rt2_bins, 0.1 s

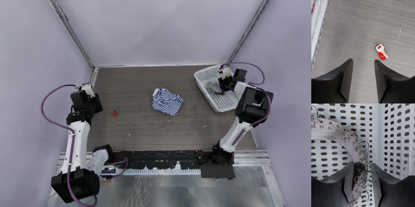R 483 -455 50, 72 3 -69, 32 -90 29, 29. L 267 374 171, 74 19 -65, 26 -97 1, 36. Camera -113 15 856, 49 2 -87, 0 -100 -3

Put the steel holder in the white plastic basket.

0 128 128 128 128 128 128 255 128 128 128 128 128 128 151
